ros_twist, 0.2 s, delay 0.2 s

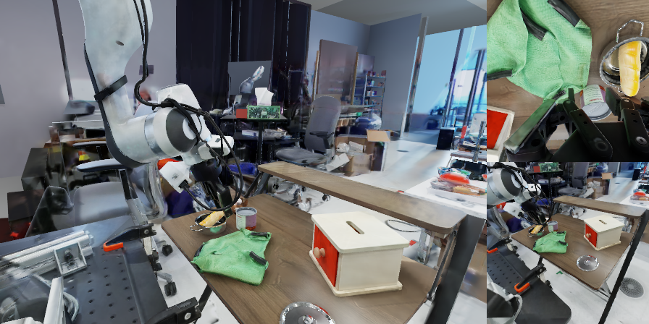R 550 169 93, 35 1 -94, -3 100 0, 44. Camera 284 -402 387, 48 84 -24, 87 -50 0

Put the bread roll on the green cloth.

twist: {linear: {x: -0.024, y: 0.055, z: 0.004}, angular: {x: -0.01, y: 0.02, z: 0.12}}
gripper: {position: 0.044}
